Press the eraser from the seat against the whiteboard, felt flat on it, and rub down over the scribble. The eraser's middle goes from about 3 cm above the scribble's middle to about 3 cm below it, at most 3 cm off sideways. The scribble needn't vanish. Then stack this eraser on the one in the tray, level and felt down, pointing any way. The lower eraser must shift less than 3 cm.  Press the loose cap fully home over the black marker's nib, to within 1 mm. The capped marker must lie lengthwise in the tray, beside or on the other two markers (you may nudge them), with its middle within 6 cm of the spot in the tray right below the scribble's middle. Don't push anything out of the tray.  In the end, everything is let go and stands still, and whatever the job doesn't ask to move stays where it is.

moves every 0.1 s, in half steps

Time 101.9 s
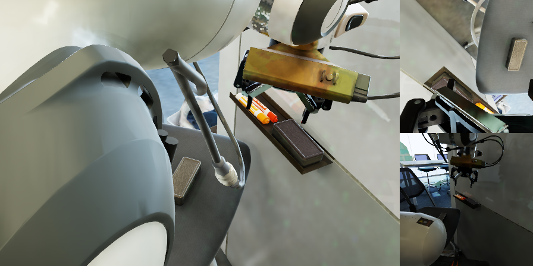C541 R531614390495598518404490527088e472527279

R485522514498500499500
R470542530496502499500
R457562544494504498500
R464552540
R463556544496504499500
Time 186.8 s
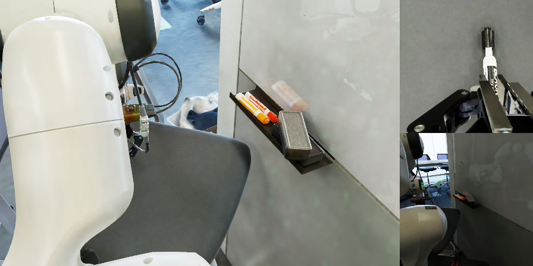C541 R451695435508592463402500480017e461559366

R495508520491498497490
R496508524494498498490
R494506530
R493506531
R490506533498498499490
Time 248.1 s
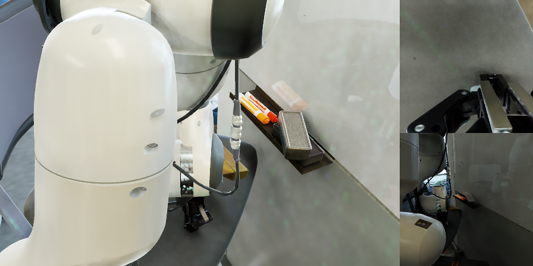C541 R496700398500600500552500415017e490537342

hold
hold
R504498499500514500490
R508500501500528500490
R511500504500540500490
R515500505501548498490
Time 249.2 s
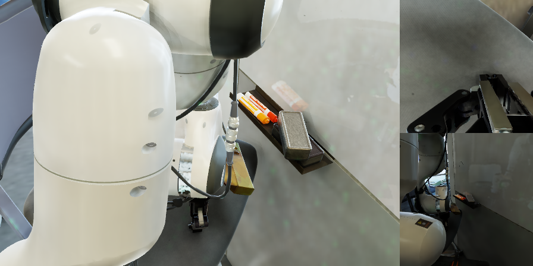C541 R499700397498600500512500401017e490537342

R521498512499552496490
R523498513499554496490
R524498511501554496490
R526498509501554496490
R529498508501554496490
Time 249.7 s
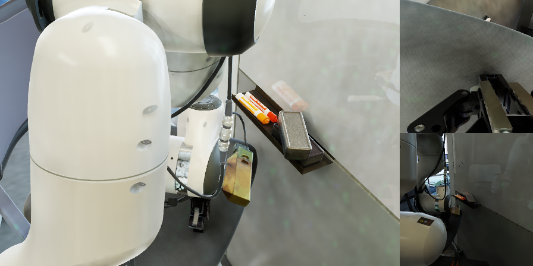C541 R500700398498600500481500402017e488537343

R527498508501538496490
R527498508501524496490
R524498509501514496490
R524498509501510496490
R524498509501510496490
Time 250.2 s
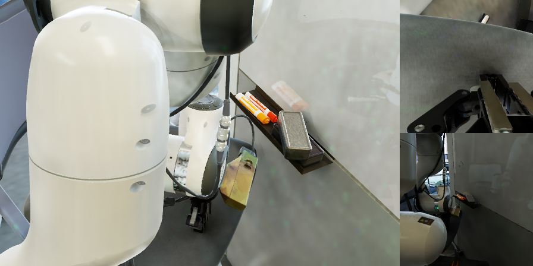C541 R500700397498600500471499404017e488537343

R524498509501508496490
R524498509501508496490
R524498509501506496490
R529498502
R533498497501502496490
R539498491501500496490
R545498486
R552498485
R559498483
R567498479
R574498478
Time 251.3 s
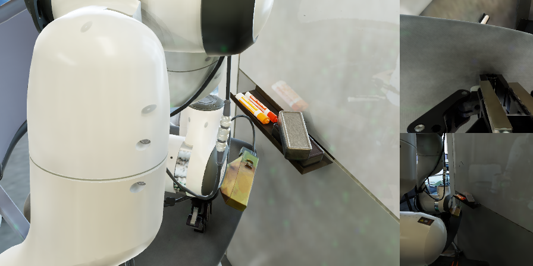C541 R500700397498600500471499404017e488537343

R581498476
R586498473
R593500472
R596500470
R598500469
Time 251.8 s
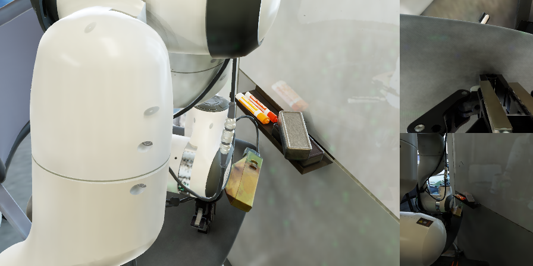C541 R503700397498600500472500404017e489537342

R601500468
R605500467
R612500466500502494490
R619500464500502494490
R500500500500500500490
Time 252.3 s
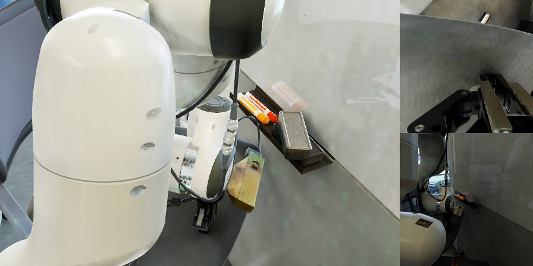C541 R503700397497600500473500404017e490537342

hold
hold
hold
R500500500501514498490
R500500500499526497490
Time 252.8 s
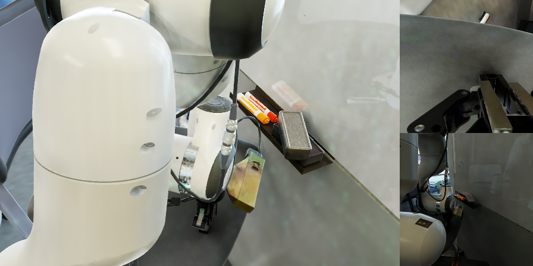C541 R503700397497600501471500404017e490537342

R499500502499538497490
R497500501499544496490
R497498501499548496490
R497498501499548496490
R497498503499548496490
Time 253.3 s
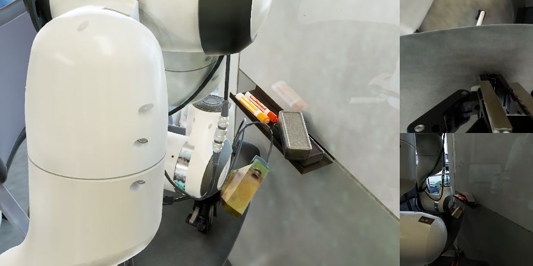C541 R503700397498600500447499415017e487537343

R497498503500548494490
R497498501499534496520
R497498501499522496520
R497498501501512496520
R499498502501508498510
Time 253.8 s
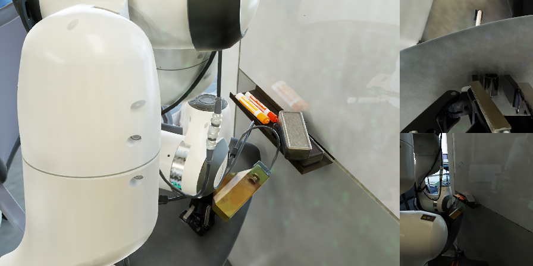C541 R503700397499600500435500424036e485537344

R499498502501506498500
hold
hold
hold
hold
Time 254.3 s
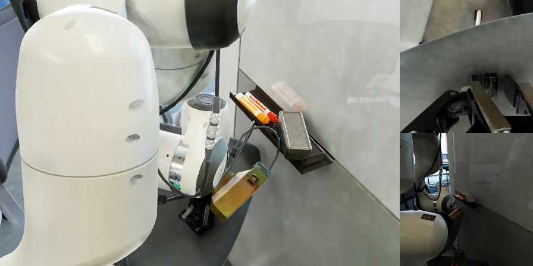C541 R502700397500600500433500426036e485537344

hold
hold
hold
R502470501494514498500
R501442498490528499500
R492422504484540498500
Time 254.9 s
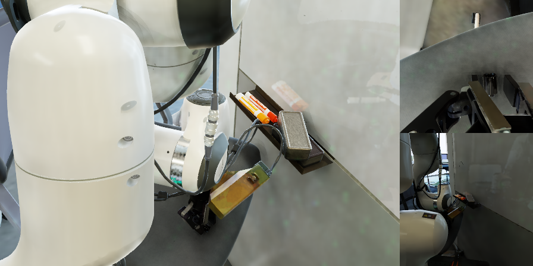C541 R503697397501600497426499432036e483536342

R485410512484546498500
R474420525481548500508
R465438532481550500508
R454460545479550499506
R448480556477550498500
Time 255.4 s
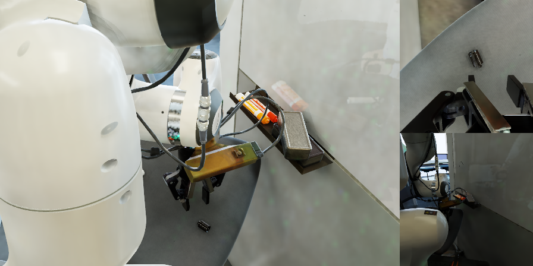C541 R497684401499599487409494459044e479532334

R441492564477550498500
R437502571477550498500
R431510575477552500500
R428512578476552502500
R425514579476552502500
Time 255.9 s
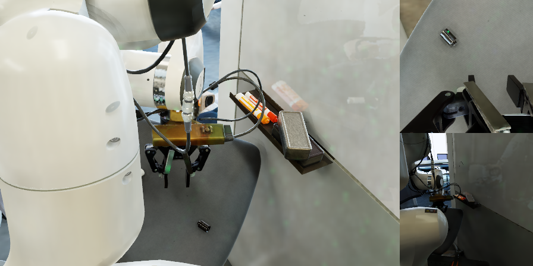C541 R486680412495597477401493491044e476535341

R425514579476552502500
R423514579476552502500
R423512579476552502500
R421512580476552502500
R421512580475550504500
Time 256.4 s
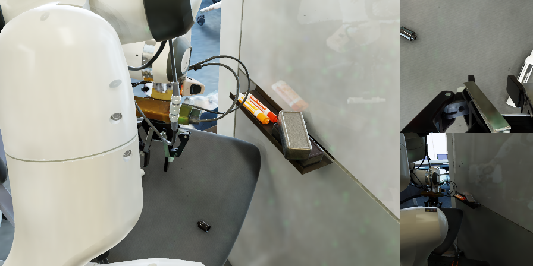C541 R474679425487594469403495525044e473542351

R424514577477548505500
R431514569480542503500
R439516559482536504500
R454516541485524505500
R458516534487520506500
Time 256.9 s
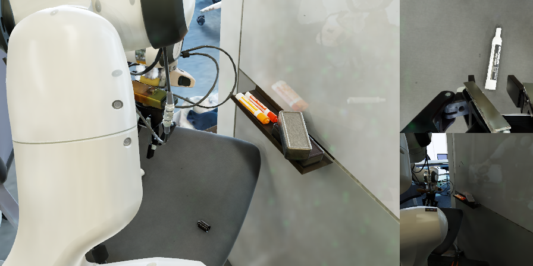C541 R465678434480592465412499547044e471549359

R461514531489518507500
R460512528489518507500
R462512524489516507500
R462512523491514507500
R465512521492512506500
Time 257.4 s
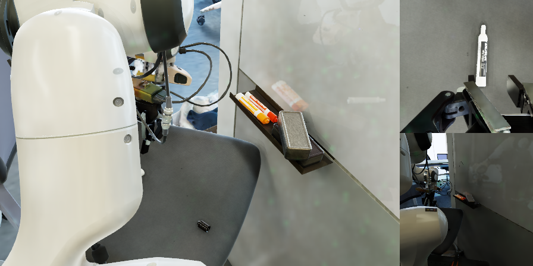C541 R462678438477590464417501555044e470552361

R465512520492512506500
R466512518491512507500
R469514515491508507500
R475514510493506508500
R478516507494502506500
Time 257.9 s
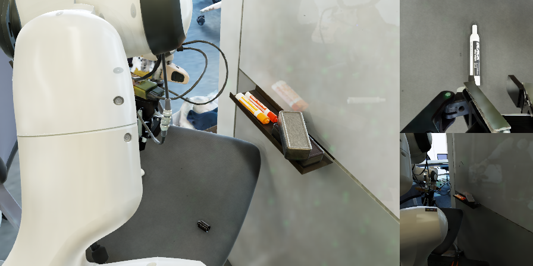C541 R460678440475590464420502559044e470553363

R479514505495502507500
R480514503495502507500
R480512503495502507500
R482512504495502507500
R488510504496500505500
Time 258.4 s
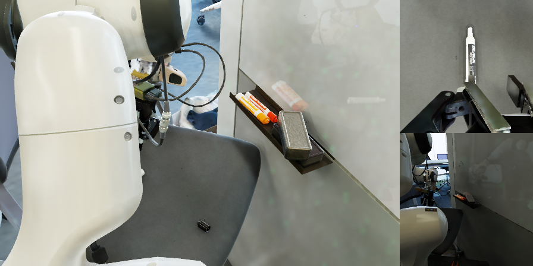C541 R457679440473589462420501560044e470555364

R497506503
hold
R504496501
R503494499
R501496498
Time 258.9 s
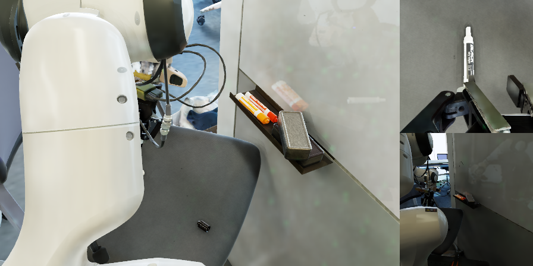C541 R457680441472588462420501560044e470556365

R499498497
R497498497
R499498497
R501498496
R501498496
R501498496
R501498496
R501498496
R501498496
R501498496
R501498496
R501498496
R501498496
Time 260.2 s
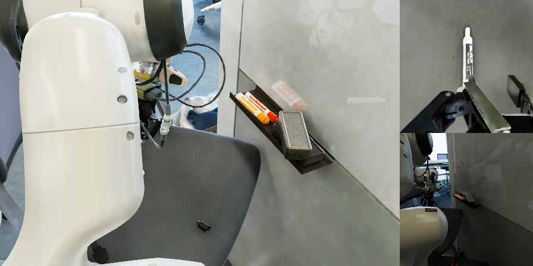C541 R457679441472588462420501560044e470556365

hold
hold
hold
hold
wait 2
R514526490488500509500
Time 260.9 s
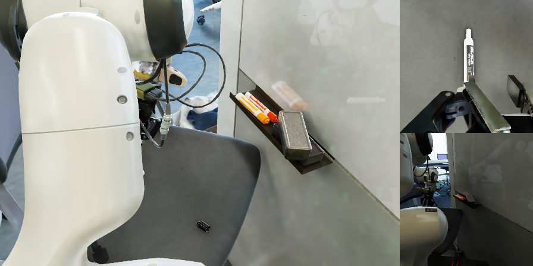C541 R457679440472588461420501560044e471556365

R528548480477500517500
R527548484479500518500
R523564495481502517500
R508566503485502514500
R496564505487500512500
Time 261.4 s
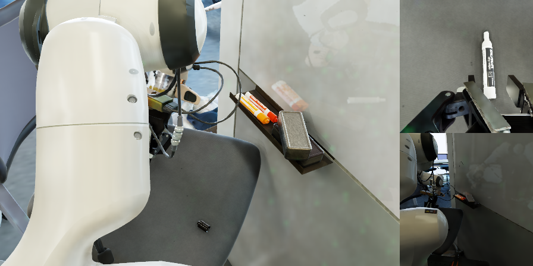C541 R462687434466581452420501560044e474562370

R491556507490500511500
R492546510490500509500
R492538512493500508492
R493532514495502507492
R490530516498502506494
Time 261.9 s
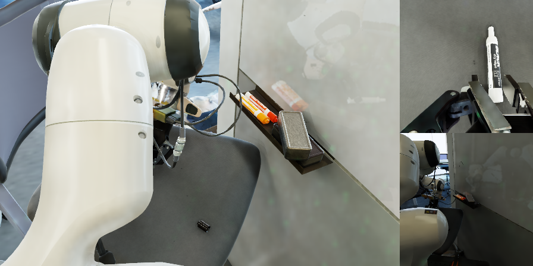C541 R462694433464578449419502559036e475568373

R491528514
R491528514
R493530514
R494528517
R493524519
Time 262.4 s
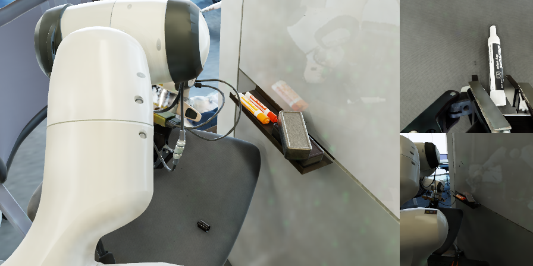C541 R461696432463577448419502559036e475570374

R494520521
R494518521
R494516521
R494518521
R496516518
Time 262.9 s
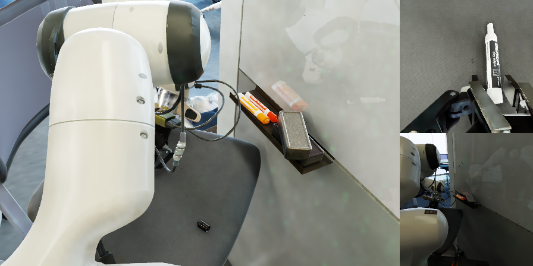C541 R461697433462577448419501559036e476571374

R498514512
R499508508
R499502504
hold
R498496499
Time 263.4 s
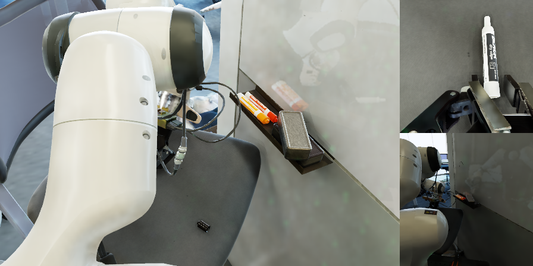C541 R461699435461577449420500560036e476573375

R499496497
R499498496
R499498496
R499498496
R499498496
R499498496
R499498496
R499498496
R499498496
R501498496
R501498496
R501498496
R501496498
R501496498
R501496498
R501496498500500500464
R501498498500500500464
